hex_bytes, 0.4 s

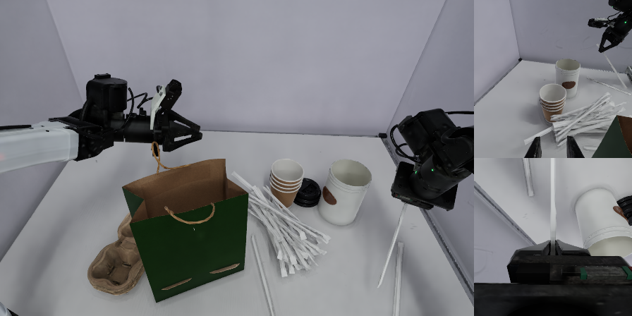R 377 472 421, 18 90 40, -90 -1 43, 5. L -79 387 525, 95 21 22, 22 0 -97, 22. Camera 676, 2 66 75, 100 -3 0

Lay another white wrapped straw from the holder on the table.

9147B3A5483EA7583AF62800800800800800800C21
